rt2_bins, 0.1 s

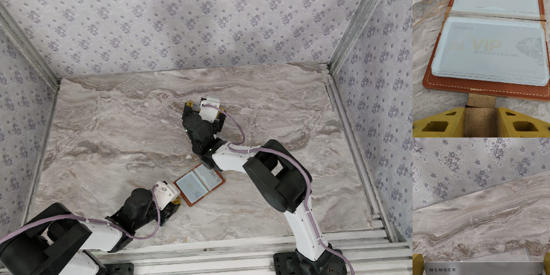R 500 -32 118, 96 -10 -26, -16 -96 -22, 84. L 221 86 14, 51 -61 -61, -77 -64 0, 20. Camera -40 -20 913, 47 -1 -88, -6 -100 -2

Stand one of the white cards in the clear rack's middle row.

0 128 128 127 128 128 128 41 128 128 128 128 128 128 208
